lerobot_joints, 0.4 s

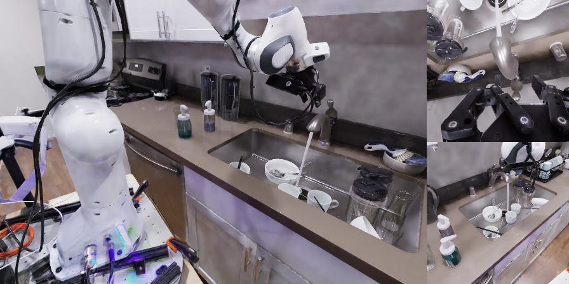R joints 3 11 -12 -119 7 166 -1, 711 -111 246, 57 -9 -81, 19 98 3, 55. Camera -22 -492 468, 53 71 -46, 80 -60 -1
{"j1.pos": 3.0, "j2.pos": 10.8, "j3.pos": -11.8, "j4.pos": -118.5, "j5.pos": 6.6, "j6.pos": 165.7, "j7.pos": -1.0, "grip.pos": 63}

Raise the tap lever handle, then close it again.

{"j1.pos": -4.7, "j2.pos": 22.7, "j3.pos": -3.1, "j4.pos": -103.5, "j5.pos": 14.8, "j6.pos": 168.3, "j7.pos": -14.5, "grip.pos": 63}
